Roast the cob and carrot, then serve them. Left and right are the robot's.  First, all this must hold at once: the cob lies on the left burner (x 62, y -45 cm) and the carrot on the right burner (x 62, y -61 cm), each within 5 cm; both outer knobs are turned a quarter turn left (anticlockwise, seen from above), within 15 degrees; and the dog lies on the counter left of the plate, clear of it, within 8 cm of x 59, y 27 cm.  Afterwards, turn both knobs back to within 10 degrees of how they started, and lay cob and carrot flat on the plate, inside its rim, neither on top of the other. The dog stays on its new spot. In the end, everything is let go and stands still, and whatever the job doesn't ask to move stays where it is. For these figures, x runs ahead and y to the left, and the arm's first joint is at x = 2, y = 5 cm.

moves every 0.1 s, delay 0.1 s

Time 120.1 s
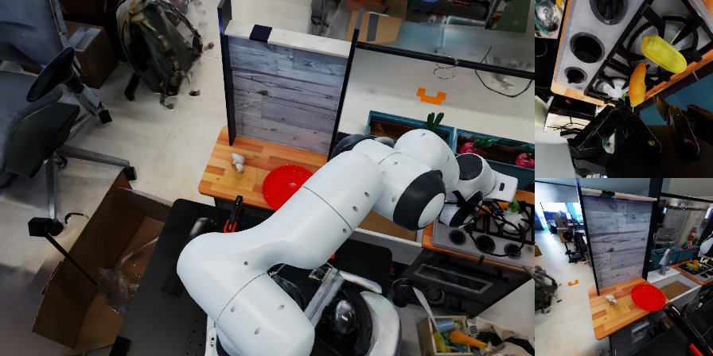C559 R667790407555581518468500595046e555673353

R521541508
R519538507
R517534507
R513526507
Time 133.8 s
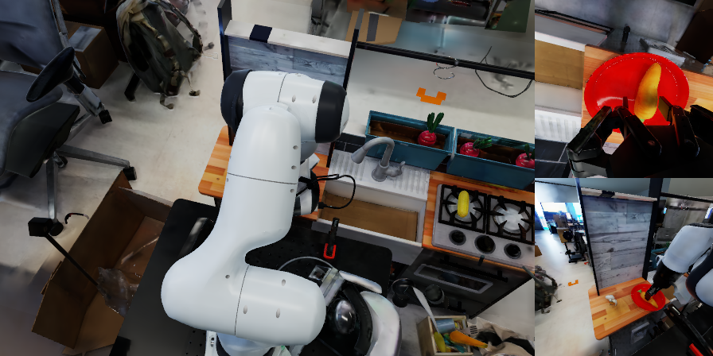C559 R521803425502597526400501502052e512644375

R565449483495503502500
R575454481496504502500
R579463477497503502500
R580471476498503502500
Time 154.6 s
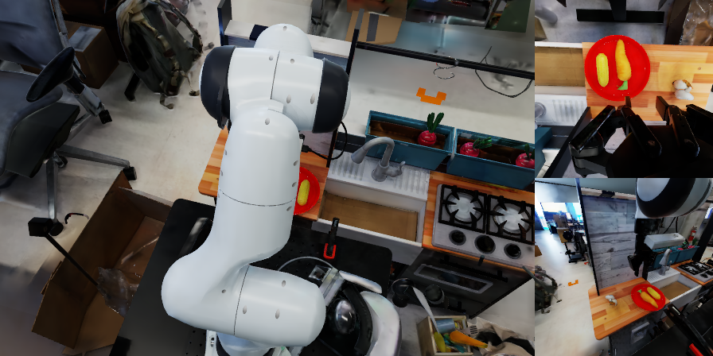C559 R512773438501600500403501523044e506621363

done
